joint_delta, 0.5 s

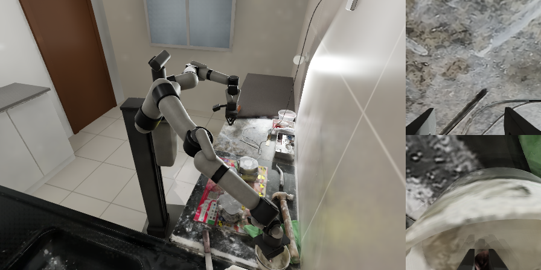R joints -58 42 -54 -26 -46 -51 -44, 500 -498 44, 5 -10 -99, 86 51 -1, 8. L joints -14 84 -7 -136 -15 -57 -85, 365 221 146, 0 -1 -100, 0 100 -1, 42. Torso joints 680. Base. Camera 310 -889 803, -8 82 -56, 100 10 0

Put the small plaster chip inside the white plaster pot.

R505498491495500514510514 L500500500500500500500501 B500500500
